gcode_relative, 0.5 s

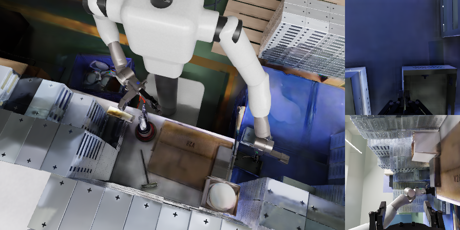R 209 26 338, 51 86 0, 0 0 -100, 69. L 253 622 26, 13 23 -96, 98 -18 9, 3. Camera 537 180 1288, -32 -8 -94, -26 97 0

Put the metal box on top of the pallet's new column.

T1 G91 G1 X0.0 Y0.0 Z0.0 A0.0 B0.0 C0.0 S69.9
T2 G91 G1 X0.2 Y0.7 Z9.7 A0.0 B0.2 C0.0 S0.0
